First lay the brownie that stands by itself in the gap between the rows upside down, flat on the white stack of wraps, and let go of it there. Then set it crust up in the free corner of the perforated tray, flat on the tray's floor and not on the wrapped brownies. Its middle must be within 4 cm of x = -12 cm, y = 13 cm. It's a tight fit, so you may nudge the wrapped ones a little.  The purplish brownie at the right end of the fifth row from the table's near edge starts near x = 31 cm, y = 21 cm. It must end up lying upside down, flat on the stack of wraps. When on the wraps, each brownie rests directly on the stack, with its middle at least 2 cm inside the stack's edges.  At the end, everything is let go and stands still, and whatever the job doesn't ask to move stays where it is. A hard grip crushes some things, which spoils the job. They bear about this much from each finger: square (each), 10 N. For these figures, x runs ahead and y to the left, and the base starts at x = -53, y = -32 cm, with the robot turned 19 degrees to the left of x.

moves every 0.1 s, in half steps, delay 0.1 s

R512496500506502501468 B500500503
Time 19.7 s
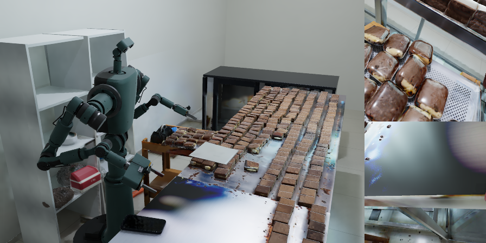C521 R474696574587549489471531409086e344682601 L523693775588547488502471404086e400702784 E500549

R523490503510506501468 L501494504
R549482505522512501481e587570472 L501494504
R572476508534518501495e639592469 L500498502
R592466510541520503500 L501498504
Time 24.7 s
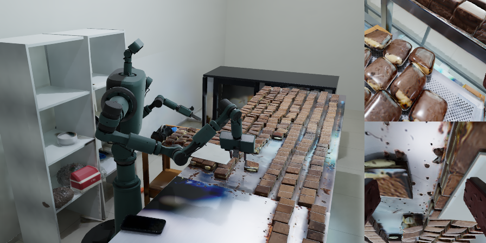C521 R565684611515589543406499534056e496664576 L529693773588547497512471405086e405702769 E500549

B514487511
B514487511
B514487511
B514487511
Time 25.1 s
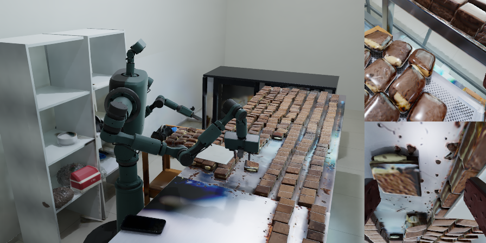C521 R570684612514589543405499532056e502664575 L530693772588547499514471405086e407702766 E500549

B515488512
B515488511
B515488511
B514487511
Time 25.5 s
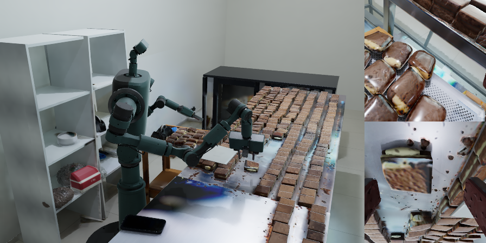C521 R575684612513589543405499530056e508664574 L531693772588547501516471406086e408702762 E500549

B514487511
B514487511
B510490508
B507494505
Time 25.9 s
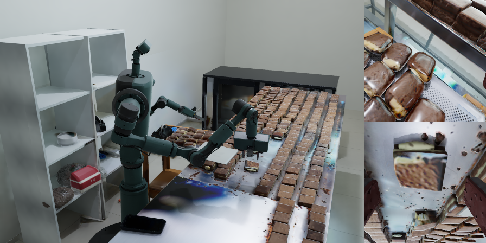C521 R580684613512589544404499528056e513664573 L533693771588547503518471406086e410702759 E500549

hold
hold
hold
hold
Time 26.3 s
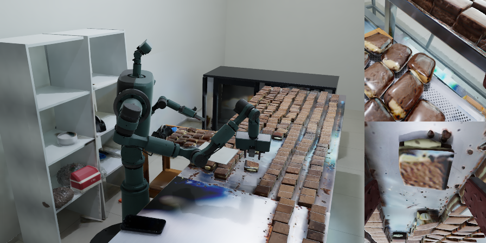C521 R582684613512589544404499527056e515664573 L533693771588547503519471406086e410702758 E500549

hold
R502514506500500502527
R503528514500500502527
R503540520500500500514
R505548522
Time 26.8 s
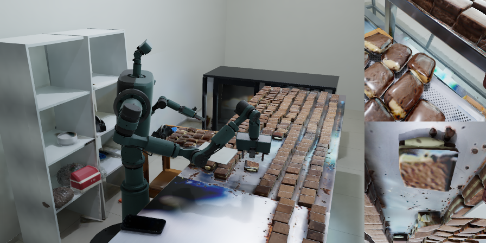C521 R583687615512589544404499528083e515665573 L533693771588547503519471406086e410702758 E500549

R503538516
R502522510
R500510504
hold
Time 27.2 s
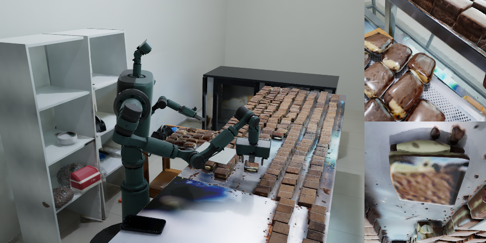C521 R583693618512589544404499528083e513668574 L533693771588547503519471406086e410702758 E500549

hold
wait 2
R500512506
R500524510
R501534514
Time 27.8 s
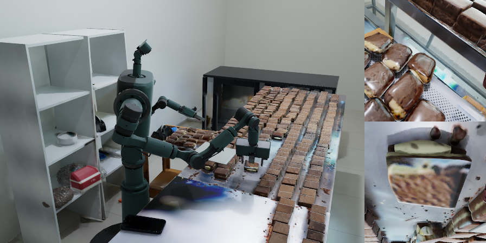C521 R583694618512589544404499528083e513668575 L533693771588547503519471406086e410702758 E500549

R503538518
R501528514500500500491
R500516508500500500491
R500506502500500500491
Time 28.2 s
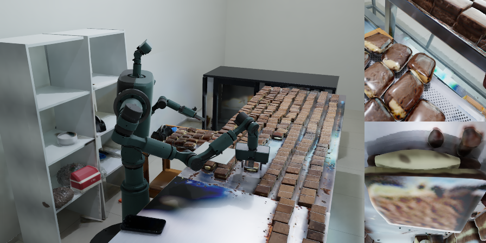C521 R584701621512589544404499528079e511671576 L533693771588547503519471406086e410702758 E500549

R500502500500500500494
R500502500500500500491
R500502502500500500492
hold
